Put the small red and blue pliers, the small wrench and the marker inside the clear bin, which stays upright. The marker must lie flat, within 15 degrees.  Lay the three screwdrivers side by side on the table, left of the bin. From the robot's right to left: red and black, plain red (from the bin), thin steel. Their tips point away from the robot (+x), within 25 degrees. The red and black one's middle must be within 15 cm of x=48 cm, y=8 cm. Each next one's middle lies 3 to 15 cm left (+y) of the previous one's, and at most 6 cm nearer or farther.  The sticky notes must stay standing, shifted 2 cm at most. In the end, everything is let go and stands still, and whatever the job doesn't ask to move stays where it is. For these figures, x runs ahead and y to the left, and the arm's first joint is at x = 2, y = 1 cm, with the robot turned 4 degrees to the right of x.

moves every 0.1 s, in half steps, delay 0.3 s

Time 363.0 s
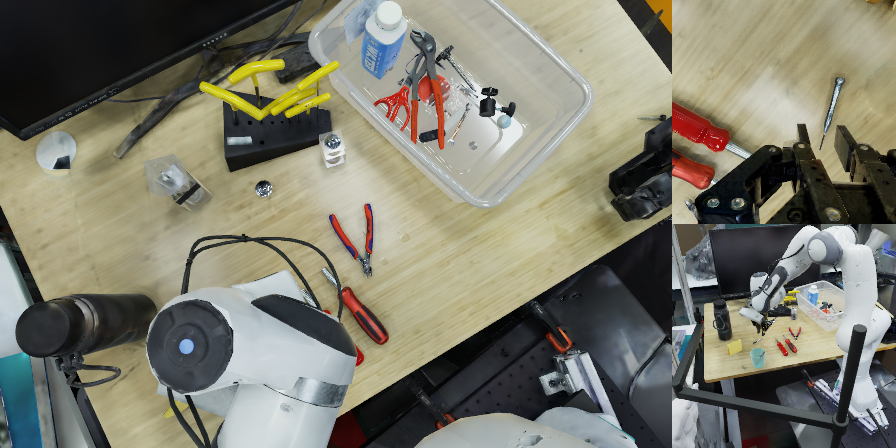C581 R464670243497600500407497536028e551531209

R482504491498512493500
R482504489498512493500
R482502489498512491500
R489502489498510491500
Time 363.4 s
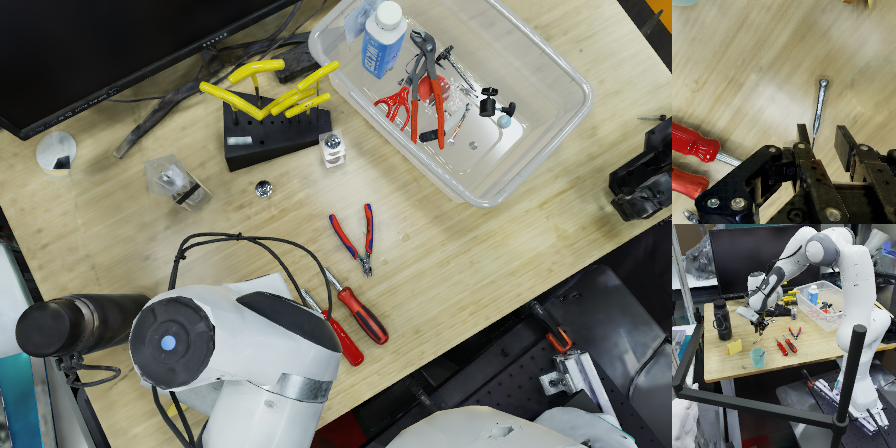C581 R461670243497600500410497543028e549532210

R492502490498506493500
R499502489500502494500
R503502490500500494500
R503500490500500494500
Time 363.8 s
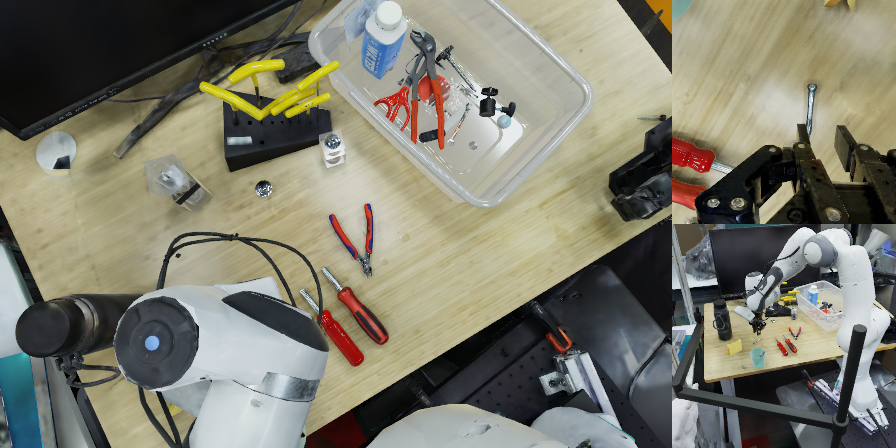C581 R458671243497600500412497548028e547533210

R503500490500498494500
R503500490500498494500
R502500494
hold
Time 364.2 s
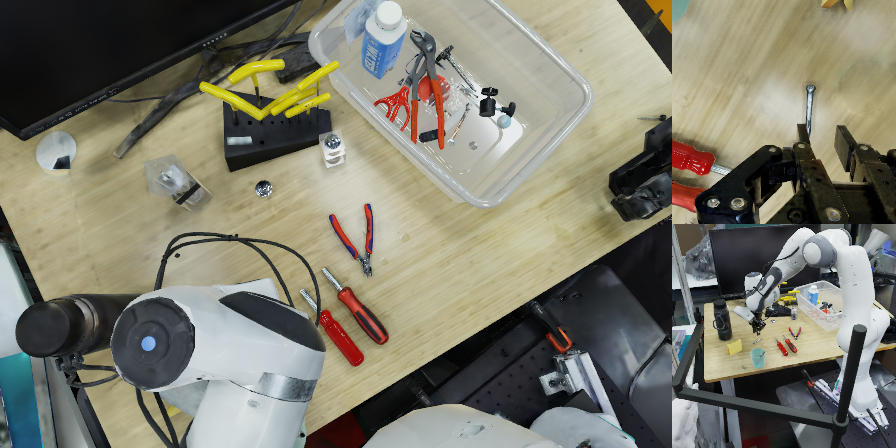C581 R459671243498600500413498549028e547534210

hold
hold
hold
hold
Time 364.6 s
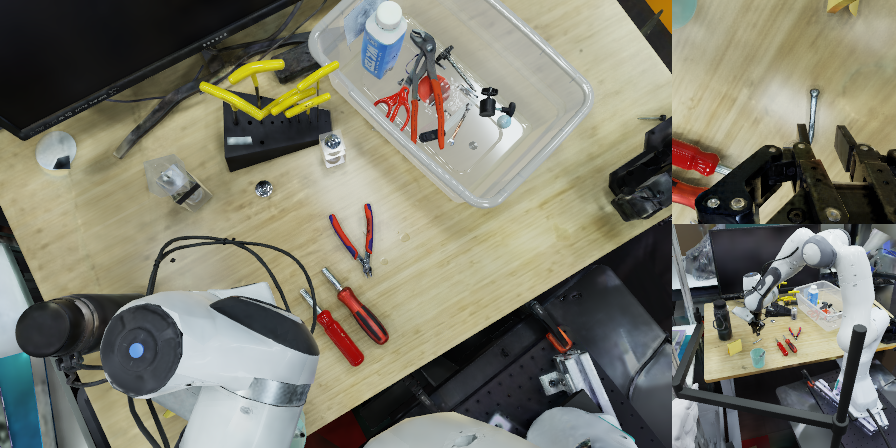C581 R459671242500600500412500548028e546534209

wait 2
R500522500
R498538499
R498546501
R493550502
R489546503
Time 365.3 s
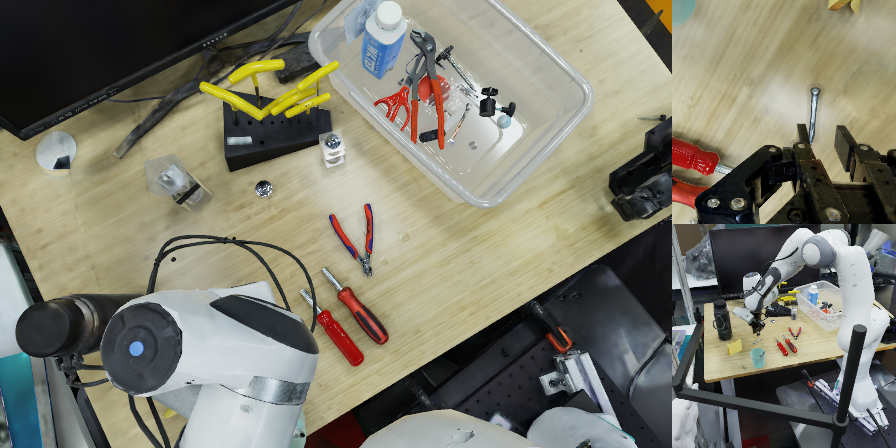C581 R459672242501600500412501548028e546535210

R487540503
R487532503500500506500
R487526503500500506500
R489522503502500507500
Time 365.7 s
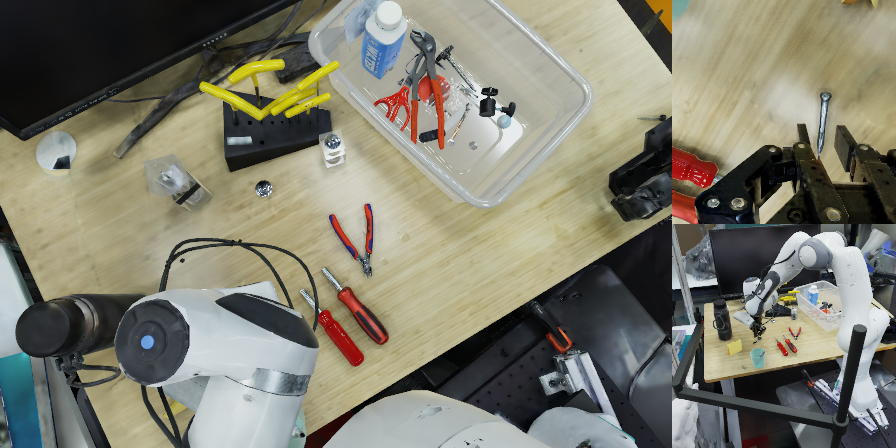C581 R460679242503600499412503548028e543537211

R488522505502500507500
R491522504502500507500
R489518503502500507500
R489512503502500507500
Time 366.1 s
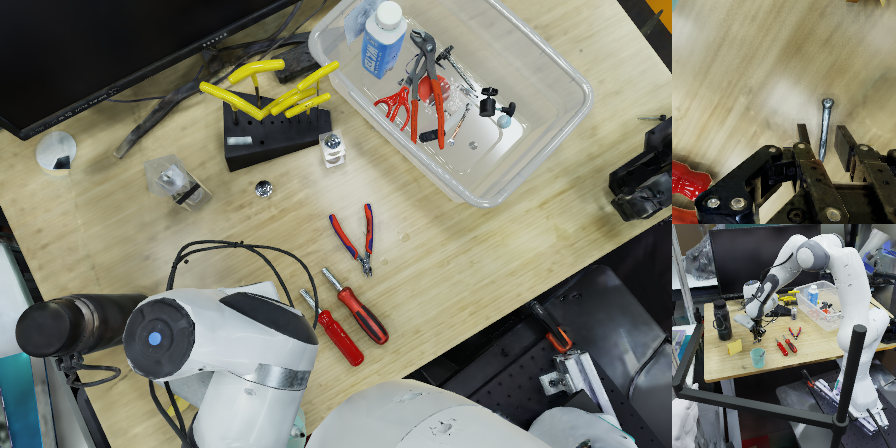C581 R460682242503600499412503548028e541539212

R489508503
R489504503
R491502504
R493502502
